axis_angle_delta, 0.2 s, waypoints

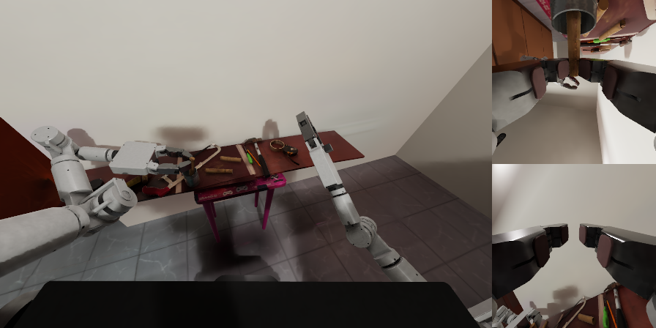R 631 -217 329, 84 29 45, 53 -55 -64, 33. L 566 241 148, 8 -98 -19, 100 7 5, 19. Base. Camera 59 0 633, 71 0 -70, 0 -100 0

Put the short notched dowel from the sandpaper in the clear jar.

right position: 0.0 0.0 0.0; rotation: 0.57 -0.79 -0.23 0.1; gripper: 3.3
left position: 0.0 0.3 -0.8; rotation: 0.05 -1.00 -0.06 0.2; gripper: 1.8
base: 0.0 0.0 0.0
